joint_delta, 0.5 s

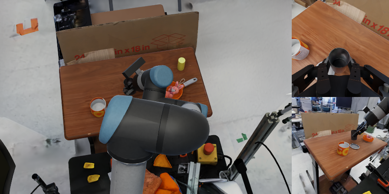R joints -199 -61 117 -165 -62 -55, 635 44 78, 41 35 -84, 65 -76 0, 40. Camera -124 81 1364, 48 -6 -88, -13 -99 0

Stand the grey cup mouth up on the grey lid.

R457528557352615505484
